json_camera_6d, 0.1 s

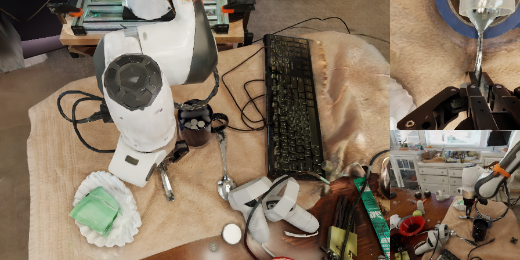R -77 84 631, -1 43 90, 94 -30 16, 11. Camera 641, 1 -45 -89
{"arm": {"position": [-0.077, 0.084, 0.631], "rotation": [-0.339, -0.852, 0.400, 0.941, -0.300, 0.157], "gripper": 0.011}}

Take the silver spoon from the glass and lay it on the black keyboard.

{"arm": {"position": [-0.070, 0.096, 0.616], "rotation": [-0.335, -0.853, 0.400, 0.942, -0.299, 0.153], "gripper": 0.000}}
